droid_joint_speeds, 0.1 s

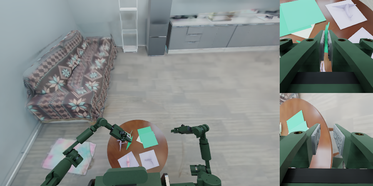R joints 132 -71 84 91 47 -103 -150, 513 -407 127, 37 44 -82, -8 -86 -50, 25. L joints -139 -90 144 -64 -78 75 57, 455 13 104, -22 -67 -70, -97 22 10, 5. Camera -62 -45 1274, 69 -4 -72, -6 -100 0

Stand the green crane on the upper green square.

[0.00, 0.00, 0.00, 0.00, 0.00, 0.00, 0.00, 0.70, 0.04, -0.17, 0.11, 0.10, 0.25, -0.23, -0.33, 1.00]
